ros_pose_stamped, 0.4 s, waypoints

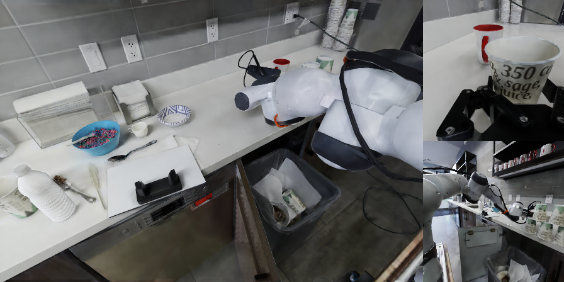R 812 -219 72, 38 -90 -23, -92 -39 0, 74. Camera 173 502 538, 66 -36 -66, -52 -85 -6
pose: {position: {x: 0.8120, y: -0.2190, z: 0.0715}, orientation: {x: 0.654, y: -0.431, z: 0.518, w: 0.344}}
gripper: {position: 0.0745}

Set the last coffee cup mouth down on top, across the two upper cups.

pose: {position: {x: 0.8136, y: -0.2197, z: 0.0508}, orientation: {x: 0.654, y: -0.430, z: 0.519, w: 0.344}}
gripper: {position: 0.0753}
